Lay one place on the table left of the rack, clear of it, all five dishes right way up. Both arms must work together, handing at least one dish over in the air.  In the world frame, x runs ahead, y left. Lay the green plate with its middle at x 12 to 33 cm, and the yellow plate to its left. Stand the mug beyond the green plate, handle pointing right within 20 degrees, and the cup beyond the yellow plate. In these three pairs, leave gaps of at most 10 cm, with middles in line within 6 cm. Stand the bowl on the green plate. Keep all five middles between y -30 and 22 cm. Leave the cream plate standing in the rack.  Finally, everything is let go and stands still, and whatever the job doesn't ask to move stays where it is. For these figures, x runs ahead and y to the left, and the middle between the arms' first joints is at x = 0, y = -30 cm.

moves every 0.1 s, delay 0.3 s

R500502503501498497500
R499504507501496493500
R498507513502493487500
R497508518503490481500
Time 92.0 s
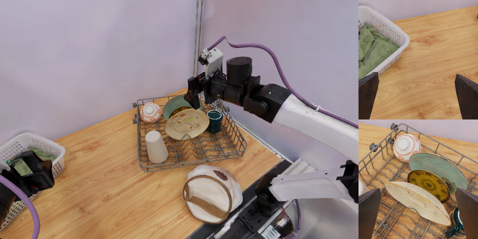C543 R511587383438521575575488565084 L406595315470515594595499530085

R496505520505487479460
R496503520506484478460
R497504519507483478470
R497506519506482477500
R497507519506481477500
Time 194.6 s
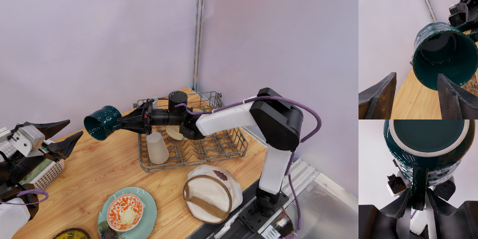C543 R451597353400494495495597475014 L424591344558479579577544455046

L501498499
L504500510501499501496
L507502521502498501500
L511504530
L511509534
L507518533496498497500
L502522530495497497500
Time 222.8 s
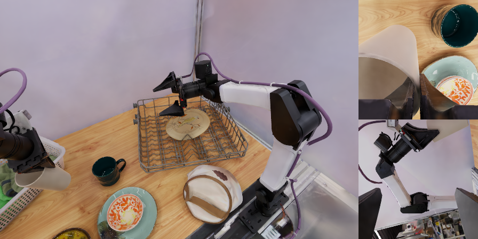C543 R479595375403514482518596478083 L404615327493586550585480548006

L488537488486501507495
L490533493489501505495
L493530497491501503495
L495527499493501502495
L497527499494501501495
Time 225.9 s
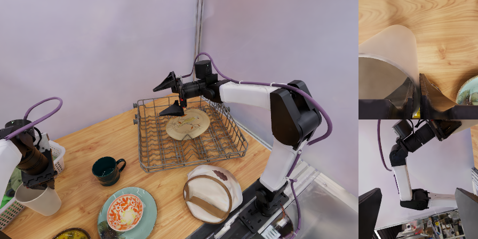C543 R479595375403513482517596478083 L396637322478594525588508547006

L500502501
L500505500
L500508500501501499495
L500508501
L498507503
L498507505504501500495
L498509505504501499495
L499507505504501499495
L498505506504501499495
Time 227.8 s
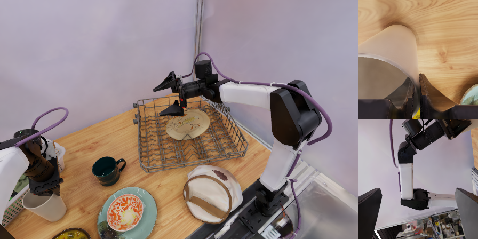C543 R479595375403513482517596478083 L397646321480595523589507546006

hold
hold
hold
L499500500500500499526
L500500500500500499526
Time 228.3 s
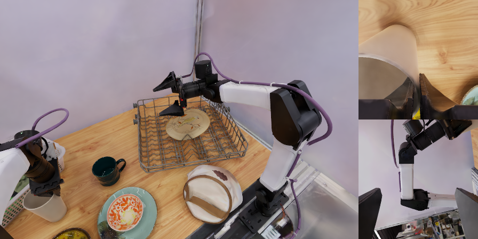C543 R479595375403514482517596478083 L398646320480595523589507546006

L500500501500500500522
hold
L499500502
hold
hold
L500495501
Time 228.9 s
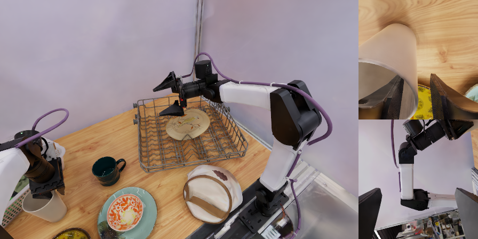C543 R479595375403514482517596478083 L398646320480595523589507546030

L500488501
L500472501
L501460499
L506449495503499499540
L512444489505498499540
L520443483510496498540
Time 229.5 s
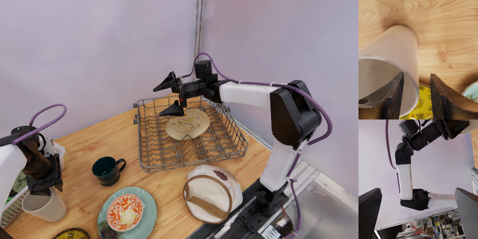C543 R479595375403514482517596478083 L397641322479595525588507546030

L527434481516494499516
L530424483523493500511
L531422485526492501500
L532429487526492500500
L531437489524492498500
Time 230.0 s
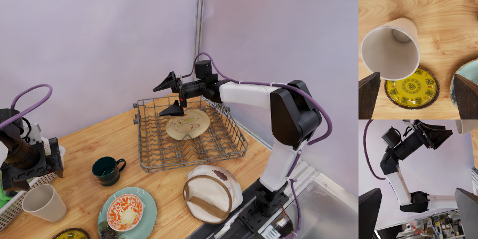C543 R479595375403514482517596478083 L399621320477592533587504549082

L525451492520493497500
L520461494517494497500
L513474497512495497500
L509483499509497498500
L506488501506498498500
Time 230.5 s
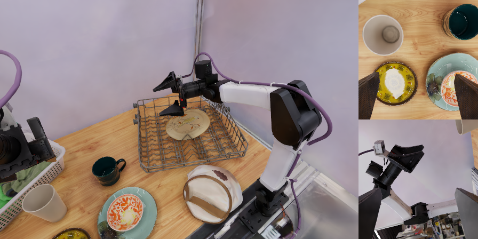C543 R479595375403514482517596478083 L408596315471578555584493554083

L505490501506498499500
L505490501505499499500
L505490501505499499500
L503491500505499499500
L502491500504499500500
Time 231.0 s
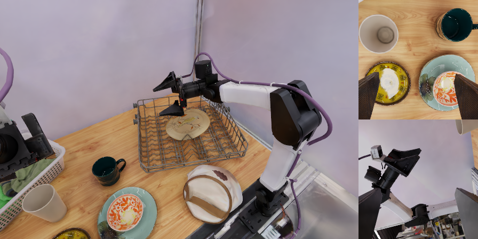C543 R479595375403514482517596478083 L410593315470576558582489556083

L501493501503500500500
L500497502
L499500504
L499501503
L499501503
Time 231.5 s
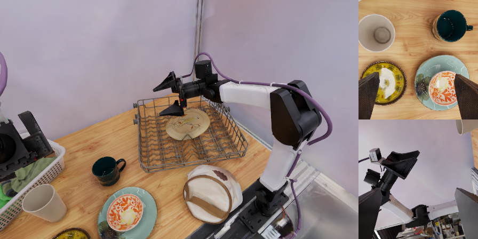C543 R479595375403514482517596478083 L411591314470574561581486557083

L499501503
L499501502
L499502502
L499502502
L499502501
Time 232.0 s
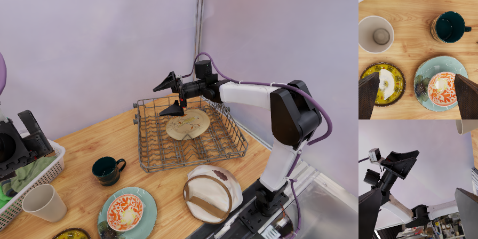C543 R479595375403514482517596478083 L411590314470573561581486556083

L499503501
L499502501
L500502500
hold
hold
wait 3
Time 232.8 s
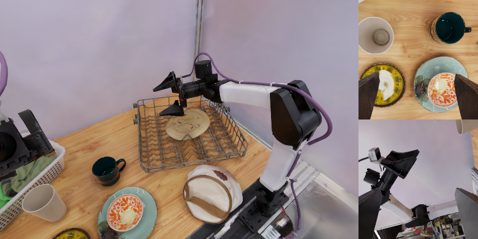C543 R479595375403514482517596478083 L411591315471573561581486557083

hold
hold
hold
hold
hold
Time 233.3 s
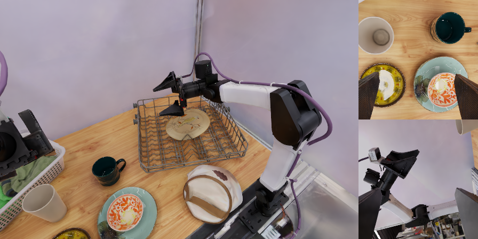C543 R479595375403513482517596478083 L411591315471573561581486557083

hold
hold
hold
hold
hold
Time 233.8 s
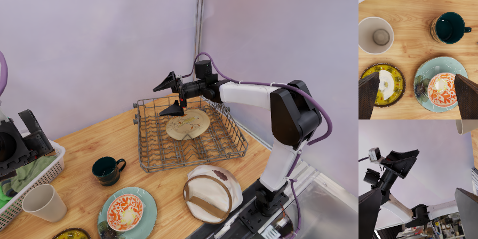C543 R479595375403513482517596478083 L411591315471573561581486557083

done
